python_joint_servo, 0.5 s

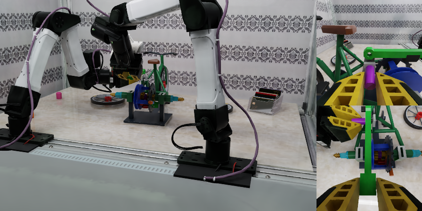R joints 71 99 84 -57 36 63, 216 20 174, 63 4 -77, 4 -100 -2, 21. L joints -14 118 46 77 73 -5, 350 54 143, 5 -100 1, -100 -5 1, 12. Camera -865 -412 398, 92 29 -27, 30 -95 1
right.servo_j([1.244, 1.721, 1.460, -0.990, 0.620, 1.097])
right.gripper.move(0.021)
left.servo_j([-0.245, 2.065, 0.810, 1.341, 1.281, -0.080])
left.gripper.move(0.012)

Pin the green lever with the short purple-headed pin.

right.gripper.move(0.000)
left.servo_j([-0.206, 2.058, 0.792, 1.371, 1.320, -0.088])
left.gripper.move(0.008)
